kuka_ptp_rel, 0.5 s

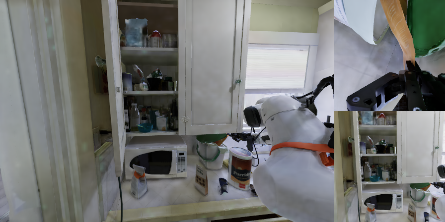R joints -53 51 -20 -81 104 88 -60, 518 -582 275, 96 27 -8, -2 36 93, 0. Camera 14 369 593, 85 -51 -11, -52 -86 -1

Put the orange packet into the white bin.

PTP_REL {A1 2.57, A2 1.42, A3 -0.53, A4 2.73, A5 -5.19, A6 -1.25, A7 -12.69}
GRIP(0.3)
